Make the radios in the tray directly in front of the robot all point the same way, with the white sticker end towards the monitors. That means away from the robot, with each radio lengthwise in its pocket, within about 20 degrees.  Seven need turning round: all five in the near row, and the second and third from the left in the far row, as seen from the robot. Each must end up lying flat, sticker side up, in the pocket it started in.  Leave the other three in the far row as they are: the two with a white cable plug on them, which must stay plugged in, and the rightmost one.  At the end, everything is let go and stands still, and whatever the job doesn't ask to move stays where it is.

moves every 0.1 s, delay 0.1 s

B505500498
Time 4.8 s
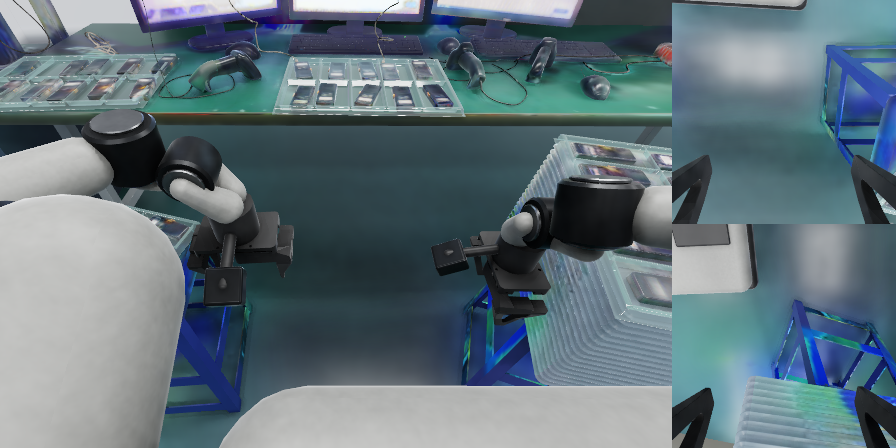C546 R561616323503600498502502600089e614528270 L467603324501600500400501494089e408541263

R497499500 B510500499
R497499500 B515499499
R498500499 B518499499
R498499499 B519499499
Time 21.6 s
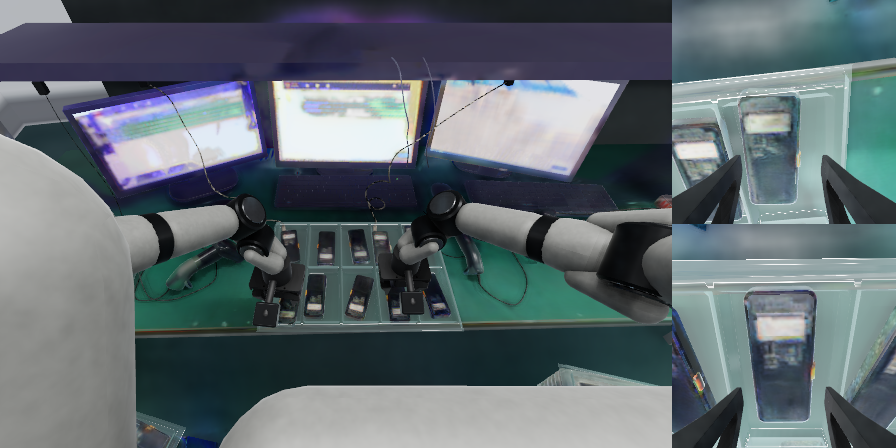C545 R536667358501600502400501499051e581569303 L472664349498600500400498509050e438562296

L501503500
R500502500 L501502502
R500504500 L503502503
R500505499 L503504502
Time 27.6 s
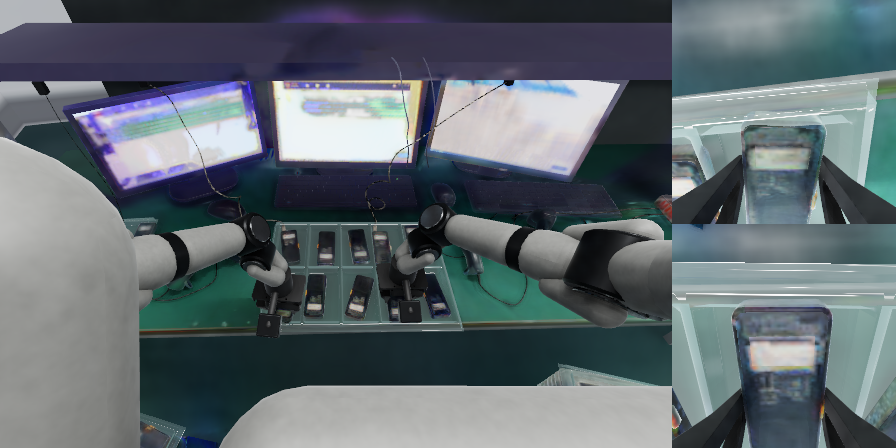C545 R536675358501600501400501497045e575573304 L471674349498600501400498508046e441568296

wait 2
R500491502 L499492502
R500484504 L499484504
R501481505500504499490 L499480512500496500490
R501482506501508499490 L494479521500493502490
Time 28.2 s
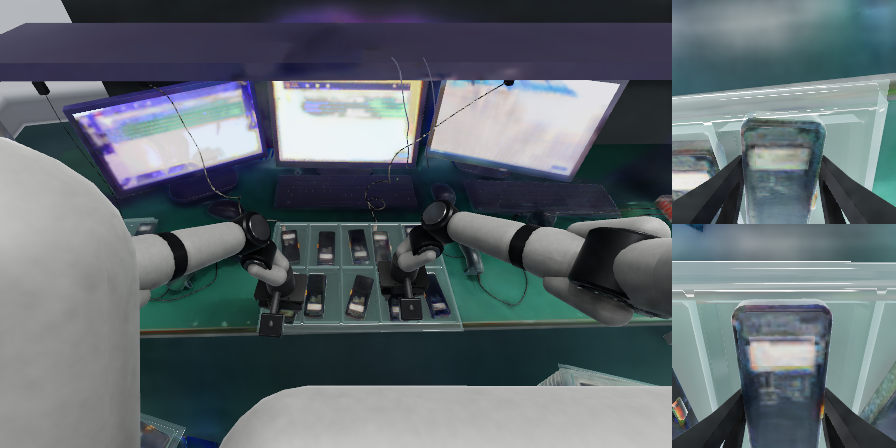C545 R536673358501600500400501498045e576572304 L473672349501600501400501507046e441567296

R502488506501512500490 L495484525500489502490
R504493507500514499490 L498488524501487501490
R504496507500513499490 L502493518500489500490
R500496504500507500490 L499495511500494501490
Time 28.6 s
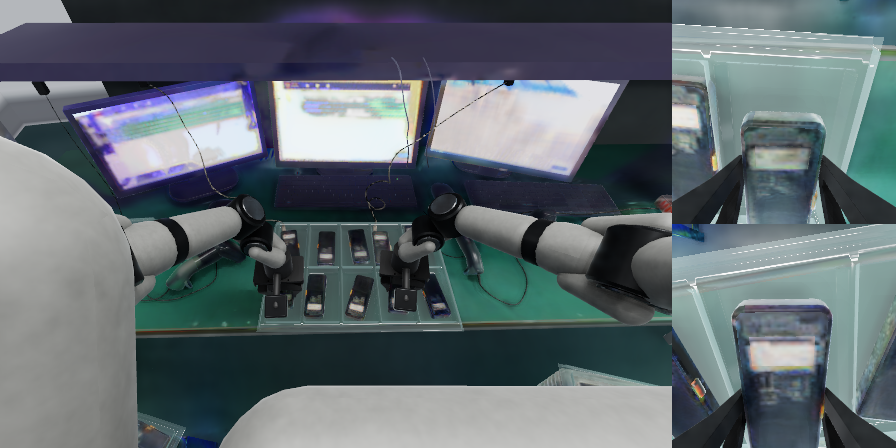C545 R537669361502600501401502514045e580570303 L471668357499600501400499491046e443566298

R499497501500510500490 L499495509500494501490
R500499499499515500490 L499495510500494500490
R500499498499514500490 L499495512500494500490
R501500497499511500490 L499496509500495501490
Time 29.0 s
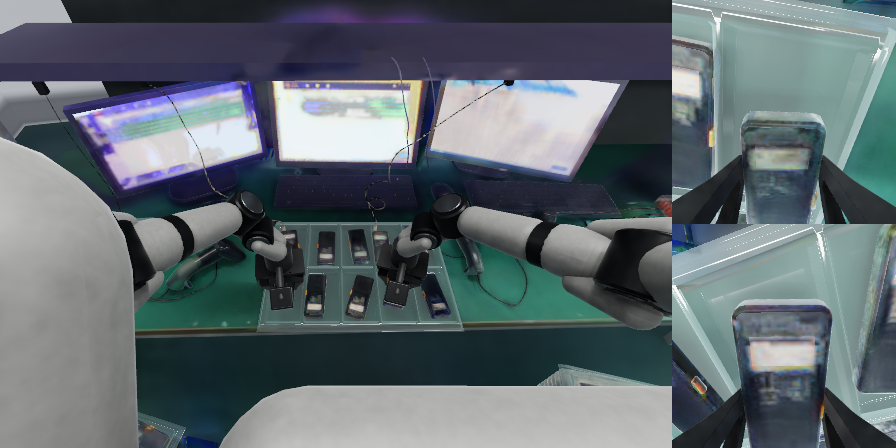C545 R536668363501600501405501531045e581571302 L471668360499600501402499482046e445567300

R501500497499510500490 L500495507500496501490
R501500497499510500490 L500495507500496500490
R500500497499509499490 L498495508500496500490
R500499497499509499490 L499495508500496500490
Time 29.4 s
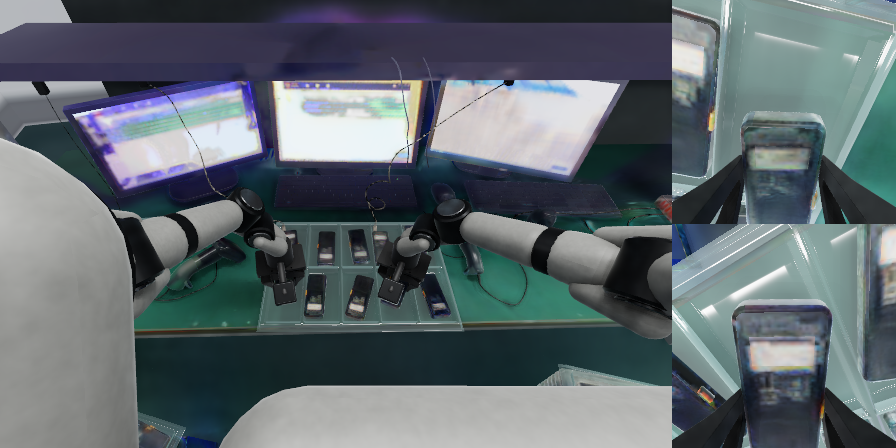C545 R537668363501600501411501545045e584572300 L471668363499600501403499476046e446567300

R499499497499506500490 L500495506
R499500497500522500490 L501496504500479500490
R500500497499541500490 L499496502500460501490
R499501493498546501490 L495498496498455501490
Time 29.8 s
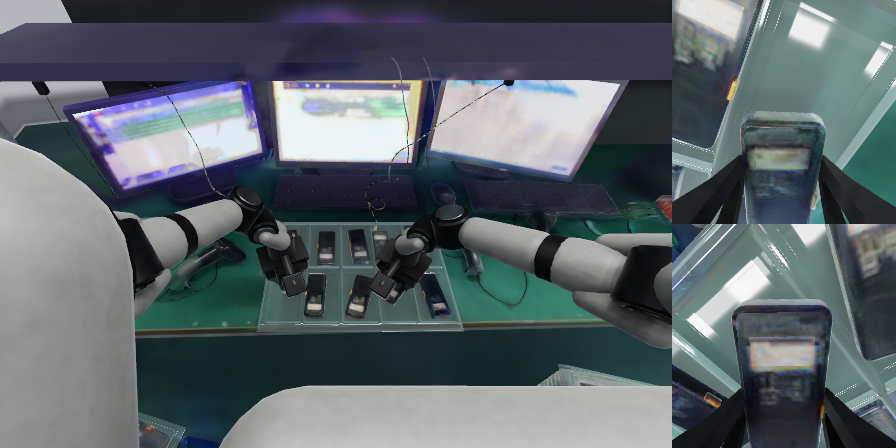C545 R537667364502600502432500573045e585575298 L473665368500600503416502446046e444568299

R500502493498547500490 L492502491497455501490
R499501493498546501490 L494502493498456501490e487514483
R495499495499546502490 L499499495498456500490e495517487
R492499496499546502490 L501500495498455499490
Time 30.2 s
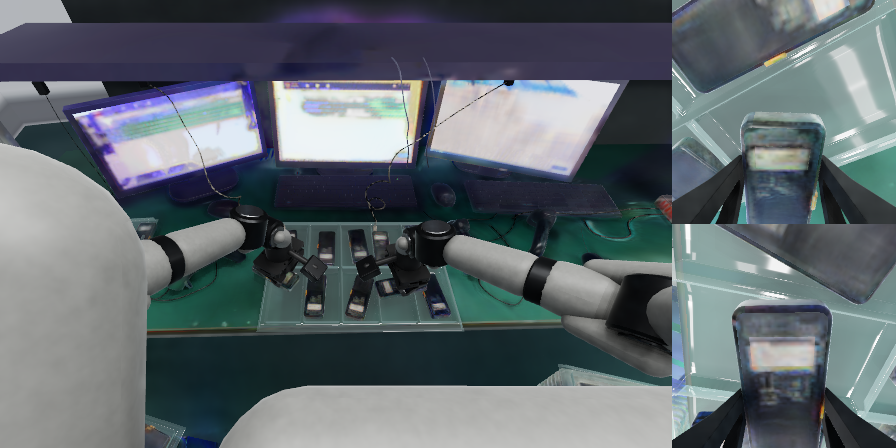C545 R541668363503600500496500600045e583582295 L470666366498600501469500405046e439572293

R491499497499546502490 L502499497499455499490
R491499498500546502490 L506497500500455498490
R492500497500546502490 L509496501500456498490
R492502495499546502490 L509497501500456498490
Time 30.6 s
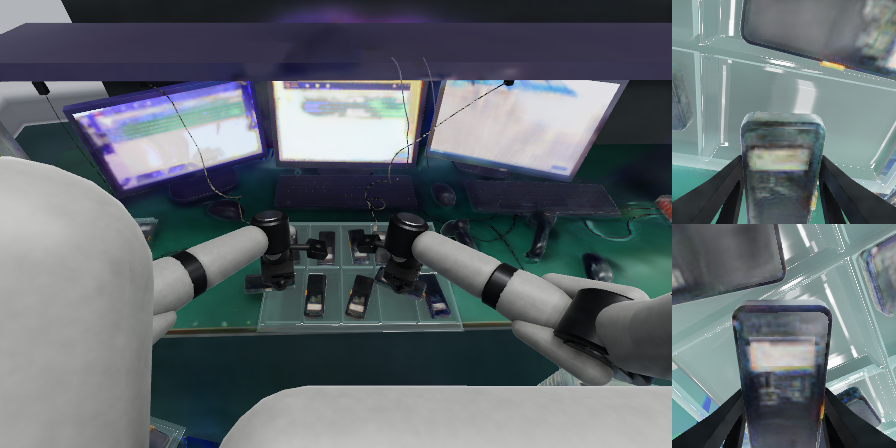C545 R540667363502600500553499585045e573589294 L469667364497600499528500404046e443579292

R491503494498546502490 L508498502500456498490
R490502495499546501490 L507499501500455498490
R489500495499546501490 L508499499500455498490
R485501490498533503490e413496490 L511500499500456498490
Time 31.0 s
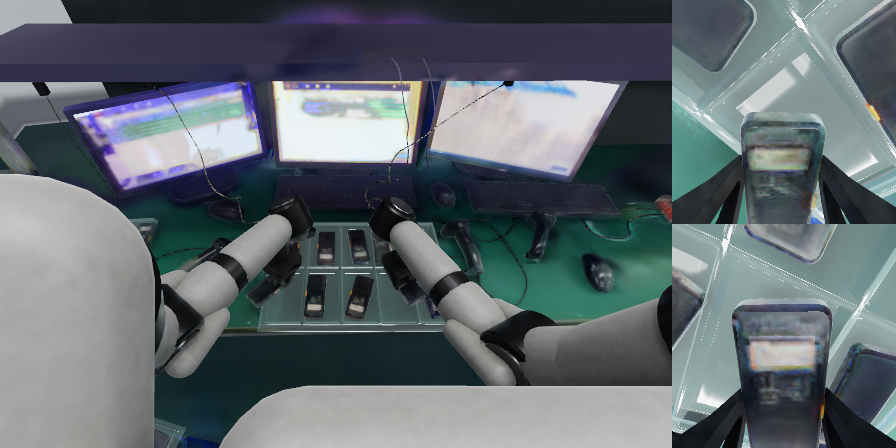C545 R542668363503600501593497537045e553596291 L468666365498600499582501443046e455588293

R483503486496517504490e446492494 L511502501500456498490
R480503491497502505490 L512500500500475498490
R491500500 L516499500500495497490
R499497502 L508497501e511502498
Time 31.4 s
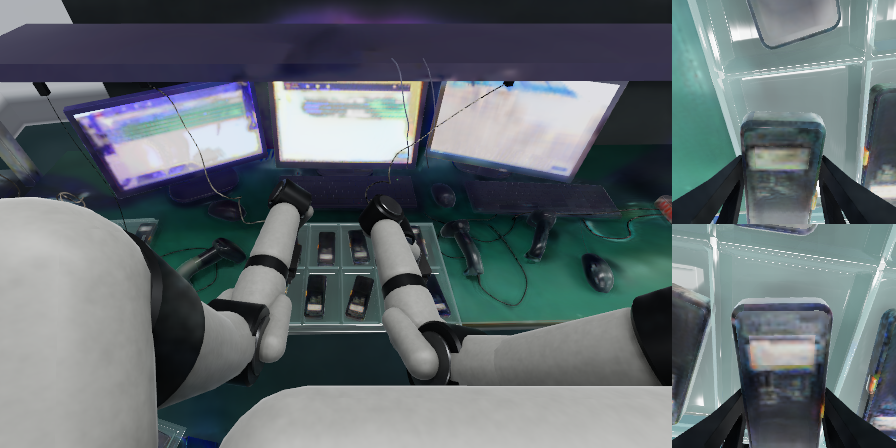C545 R538669359500600497599501516045e534596289 L471667365500600499599499488046e473594294

R499497502 L501496501e508502498
R499497501 L506498501
R500497501 L504496503
R500498501 L501495504
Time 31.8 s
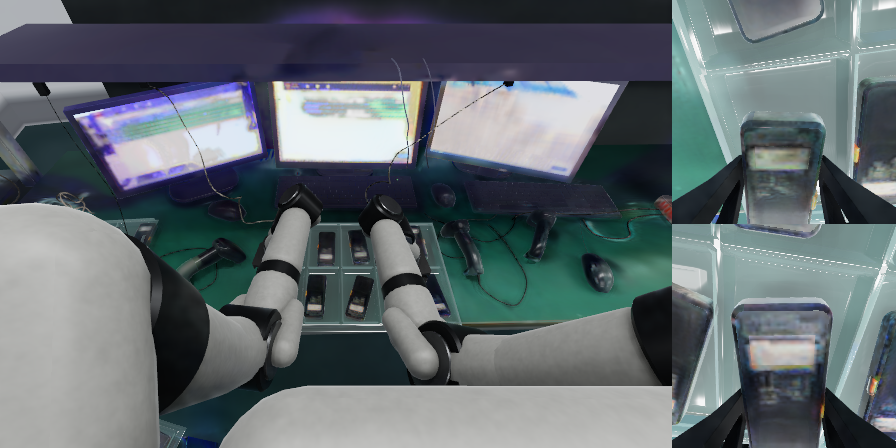C545 R537669360499600498599501517045e534596289 L470667364500600499599500488046e476595293

L501496504e495497501
L501497504e495497502
L500497503
L498498502
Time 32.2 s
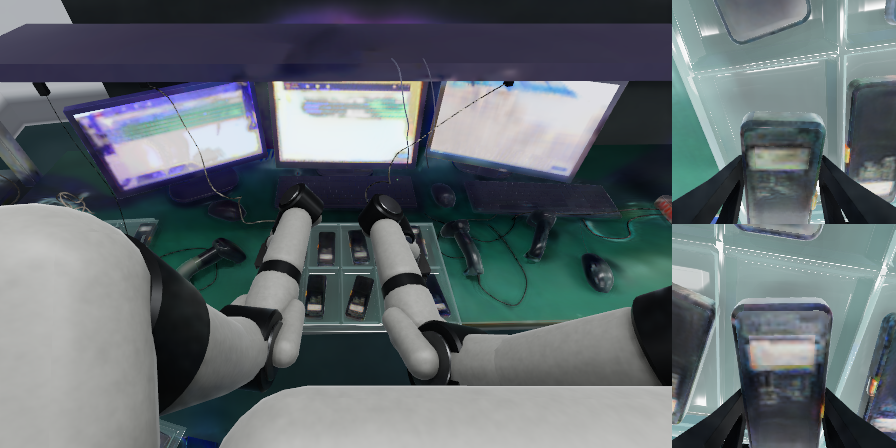C545 R537669360499600498599501517045e534596289 L472668364501600498599499488046e476595293

L500498502
L501498501
hold
hold
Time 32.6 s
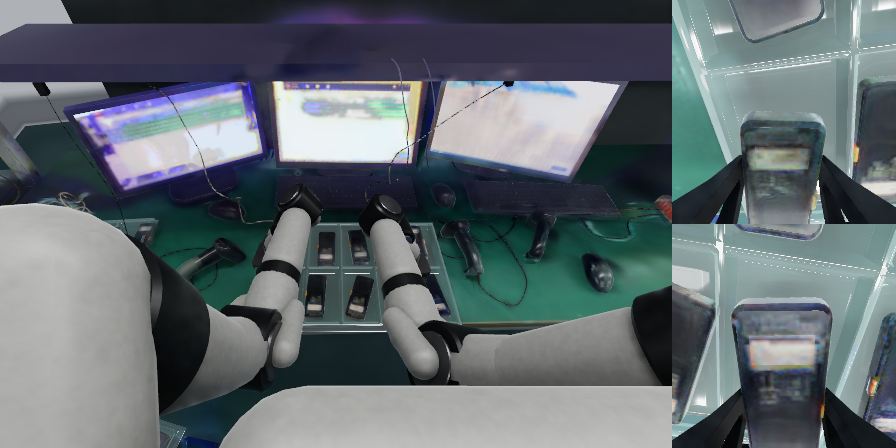C545 R537669360499600498599501517045e533596289 L471668364500600499599499488046e476595293

hold
hold
R500501500500505500490 L501503501501492500490
R500503499500509500490 L501508501501484501490
R495504499501510501490 L505514499500490501490
